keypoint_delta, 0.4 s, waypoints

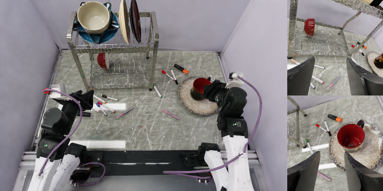R 325 677 441, 2 25 97, 96 25 -9, 48. L -233 644 388, 17 -2 99, 90 -39 -16, 61. Camera 956, 2 87 50, 100 -2 0

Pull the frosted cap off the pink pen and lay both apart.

R477538508473592449467555479 L543547514493558502527597468
